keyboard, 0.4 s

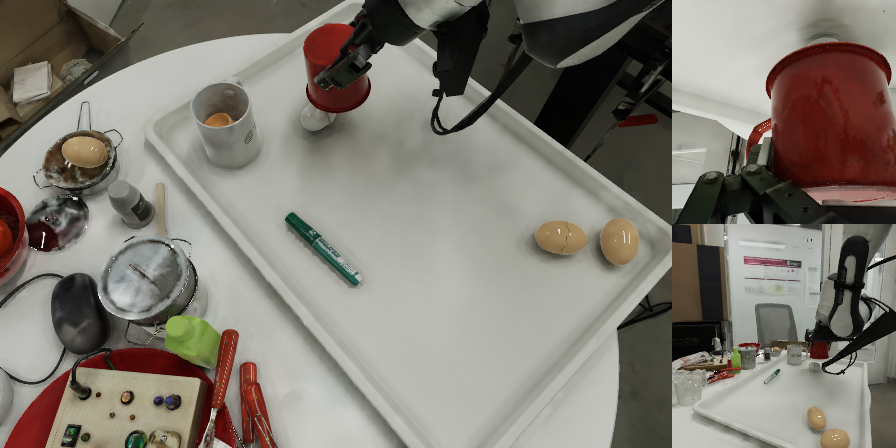R -8 468 483, -57 79 22, -36 0 -93, 81. Camera 596, 0 89 45, 100 0 0

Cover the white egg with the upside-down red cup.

> f2 x40
